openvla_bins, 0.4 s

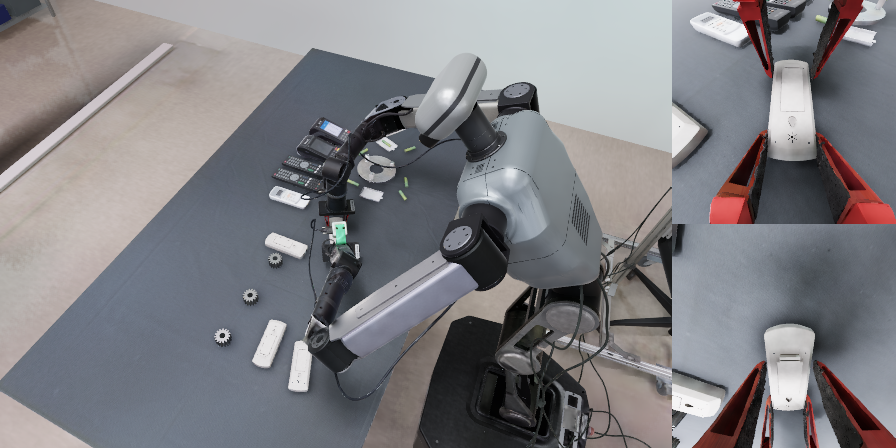R 1 -1 1480, 0 64 77, 100 -7 6, 45. L 8 71 1449, -8 -17 98, 100 -7 7, 49. Camera 1167, 0 -64 -76

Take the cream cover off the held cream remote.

128 128 128 128 128 128 47 128 128 128 128 128 128 13
